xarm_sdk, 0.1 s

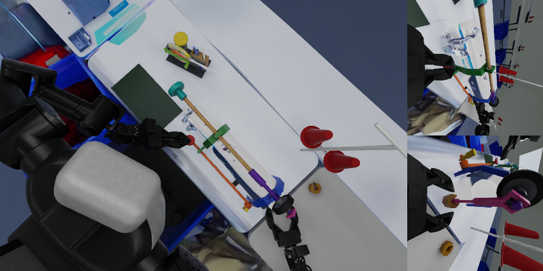R 329 -439 70, 51 72 -47, 82 -58 0, 64. L 250 -4 164, 56 -66 -50, -66 -72 22, 0. Camera 263 -78 1104, 5 5 -100, 71 -70 0
right.set_servo_cartesian([329.2, -438.8, 70.2, -180.0, -62.0, 54.8])
right.set_gripper_position(593)
left.set_servo_cartesian([249.8, -3.9, 164.2, 156.2, -57.1, -21.9])
left.set_gripper_position(0)

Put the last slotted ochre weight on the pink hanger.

right.set_servo_cartesian([327.9, -438.8, 68.4, -179.8, -61.5, 54.7])
right.set_gripper_position(620)
left.set_servo_cartesian([250.0, -3.9, 164.0, 156.2, -57.1, -21.8])
